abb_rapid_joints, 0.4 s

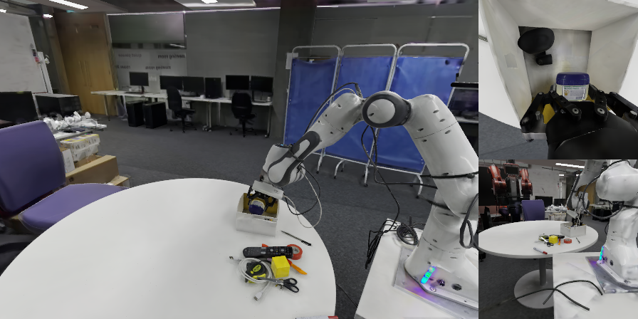R joints 3 38 3 -112 13 163 56, 669 71 50, 23 12 -97, 86 44 26, 71. Camera 147 882 681, 58 -73 -37, -77 -63 4
MoveAbsJ [2.5,37.8,3.5,-111.6,12.9,163.5,56.0], vmax, fine, tool0;
g_MoveTo 71.3;

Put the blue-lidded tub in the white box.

MoveAbsJ [2.0,40.9,4.2,-110.0,13.1,166.1,55.0], vmax, fine, tool0;
g_MoveTo 31.0;
